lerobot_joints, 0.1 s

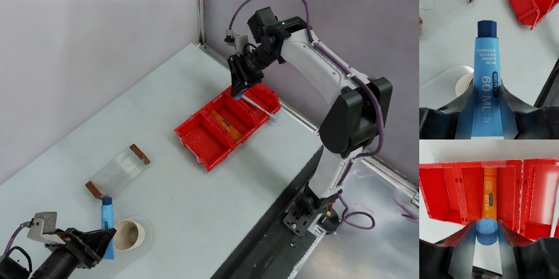R joints -22 109 100 -62 -28 -6, 399 -383 166, 45 32 -84, -9 -91 -40, 28. L joints -5 92 66 -25 48 5, 357 155 162, 37 -78 -51, -60 -61 51, 29. Camera 153 -18 764, 29 -28 -91, -72 -70 -1
{"right_j1.pos": -22.1, "right_j2.pos": 109.0, "right_j3.pos": 100.4, "right_j4.pos": -61.9, "right_j5.pos": -27.6, "right_j6.pos": -5.5, "right_grip.pos": 32, "left_j1.pos": -4.8, "left_j2.pos": 92.2, "left_j3.pos": 66.0, "left_j4.pos": -24.6, "left_j5.pos": 48.5, "left_j6.pos": 5.4, "left_grip.pos": 34}

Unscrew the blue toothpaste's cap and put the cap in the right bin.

{"right_j1.pos": -23.5, "right_j2.pos": 111.0, "right_j3.pos": 102.5, "right_j4.pos": -63.5, "right_j5.pos": -17.7, "right_j6.pos": -12.6, "right_grip.pos": 0, "left_j1.pos": -2.6, "left_j2.pos": 89.4, "left_j3.pos": 66.4, "left_j4.pos": -31.2, "left_j5.pos": 44.3, "left_j6.pos": 17.8, "left_grip.pos": 0}
